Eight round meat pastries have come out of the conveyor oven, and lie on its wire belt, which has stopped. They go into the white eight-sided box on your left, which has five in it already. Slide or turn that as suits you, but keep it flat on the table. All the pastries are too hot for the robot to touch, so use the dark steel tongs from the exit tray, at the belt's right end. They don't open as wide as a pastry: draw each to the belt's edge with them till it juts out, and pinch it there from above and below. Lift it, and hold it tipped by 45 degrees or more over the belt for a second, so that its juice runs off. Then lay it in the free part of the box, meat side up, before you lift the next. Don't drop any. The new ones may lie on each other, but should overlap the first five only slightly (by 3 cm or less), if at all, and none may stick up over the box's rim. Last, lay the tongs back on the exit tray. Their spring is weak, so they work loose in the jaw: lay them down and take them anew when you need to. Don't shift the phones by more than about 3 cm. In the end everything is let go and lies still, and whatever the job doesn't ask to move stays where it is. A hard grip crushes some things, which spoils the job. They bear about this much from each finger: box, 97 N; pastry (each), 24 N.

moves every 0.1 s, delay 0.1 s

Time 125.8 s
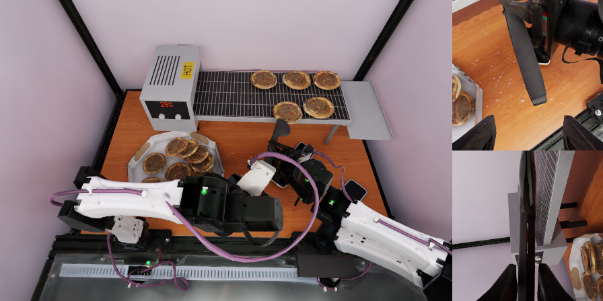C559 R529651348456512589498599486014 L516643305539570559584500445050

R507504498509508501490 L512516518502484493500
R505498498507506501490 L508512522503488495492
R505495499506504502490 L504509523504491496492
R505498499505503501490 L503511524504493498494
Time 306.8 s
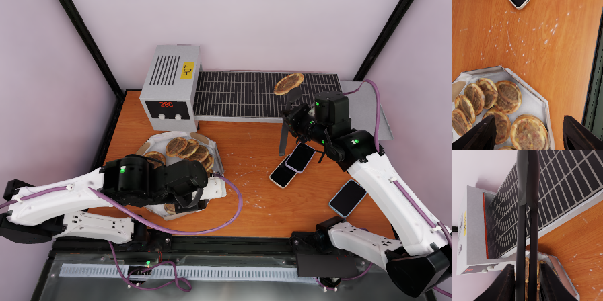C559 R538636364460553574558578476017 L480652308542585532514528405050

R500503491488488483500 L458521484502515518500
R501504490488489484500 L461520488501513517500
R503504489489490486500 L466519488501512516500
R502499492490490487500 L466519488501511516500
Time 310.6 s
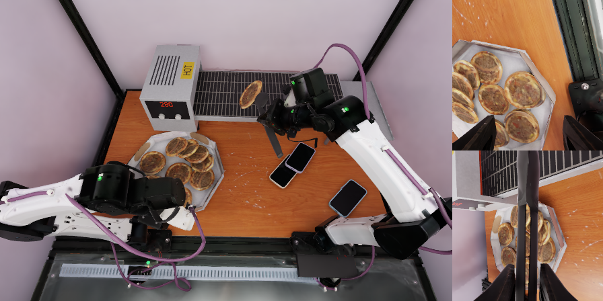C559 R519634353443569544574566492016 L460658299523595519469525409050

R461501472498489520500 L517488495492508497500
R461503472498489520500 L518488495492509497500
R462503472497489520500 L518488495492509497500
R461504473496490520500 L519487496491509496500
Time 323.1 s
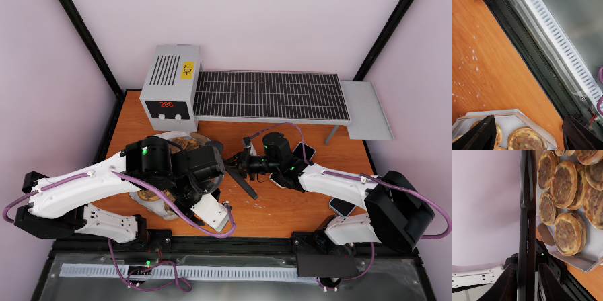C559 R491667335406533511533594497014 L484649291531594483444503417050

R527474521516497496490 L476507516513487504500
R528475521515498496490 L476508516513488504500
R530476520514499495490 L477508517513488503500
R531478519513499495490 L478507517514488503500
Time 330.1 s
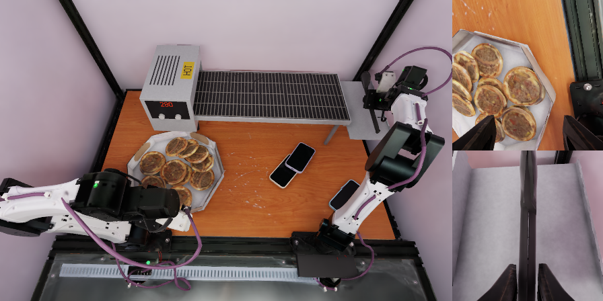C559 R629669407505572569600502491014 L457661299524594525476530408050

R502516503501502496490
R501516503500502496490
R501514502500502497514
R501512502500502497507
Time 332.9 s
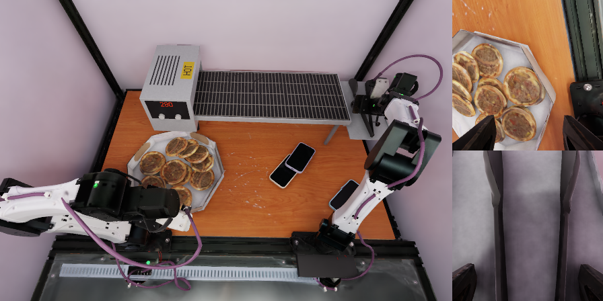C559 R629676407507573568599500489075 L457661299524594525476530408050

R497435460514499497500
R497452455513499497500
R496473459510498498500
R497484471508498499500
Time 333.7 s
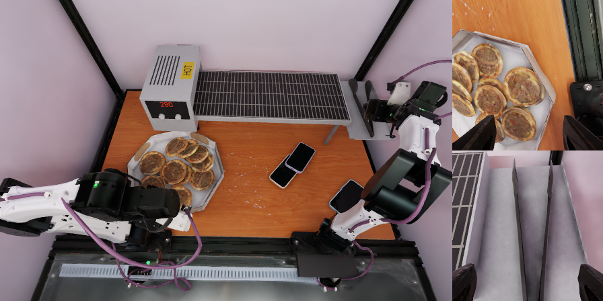C559 R626657387507562578599501489075 L457661299524594525476530408050

R501484488506499497500
R501487489505499497500
R501489489504500497500
R500489489504500497500
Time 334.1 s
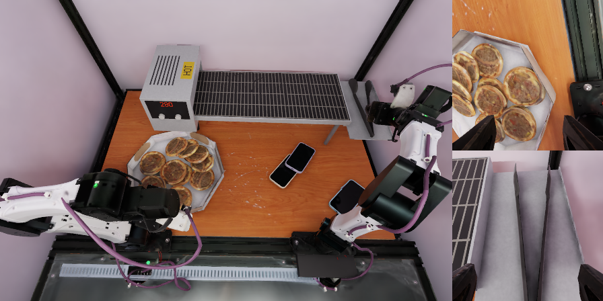C559 R626655384508559580599501489075 L457661299524594525476530408050

R500489490504500497500
R501490493504500497500
R502491495503499497500
R502492497502499497500
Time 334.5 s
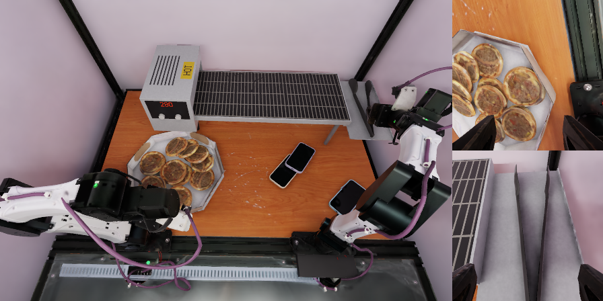C559 R626654382508558581599501489075 L457661299524594525476530408050

R502493498502499498500
R502493498502500498500
R502493498
R502493498
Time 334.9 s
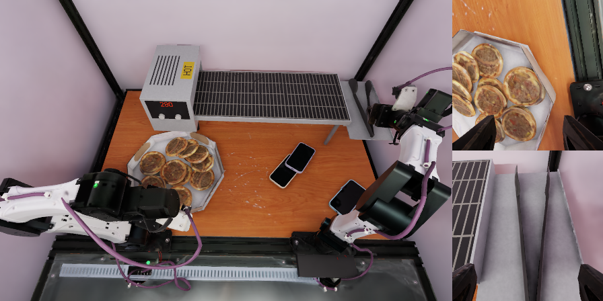C559 R626653382508557582599501489075 L457661299524594525476530408050

R501494498
R500496499
hold
hold
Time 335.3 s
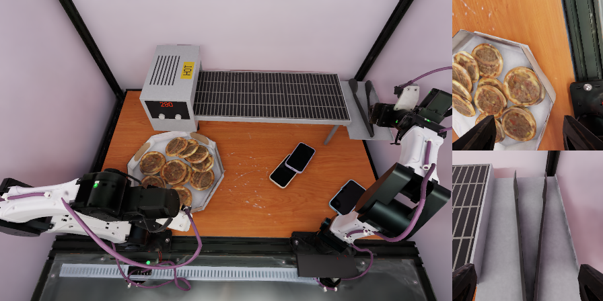C559 R627651381509556583599499489075 L457661299524594525476530408050

R500502500
R500502500
R500502500
R500502500
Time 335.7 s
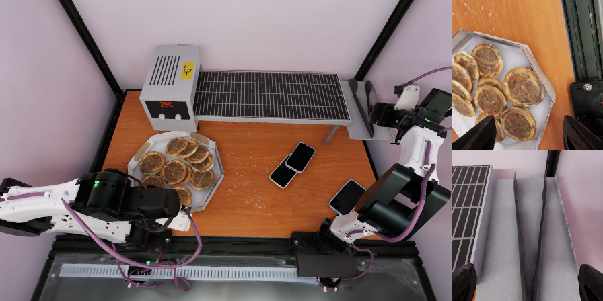C559 R627651381509555583599499489075 L457661299524594525476530408050

R500502500
R500502500
hold
hold
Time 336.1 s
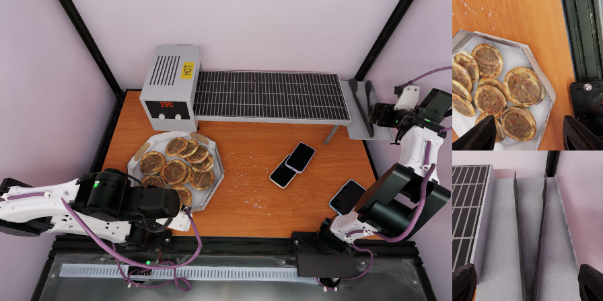C559 R627651381509556583599499489075 L457661299524594525476530408050

hold
hold
hold
hold
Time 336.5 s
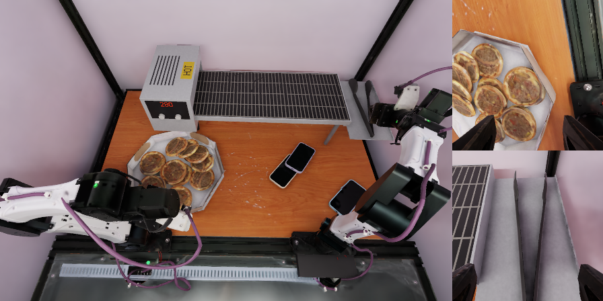C559 R627651381509556583599499489075 L457661299524594525476530408050

done
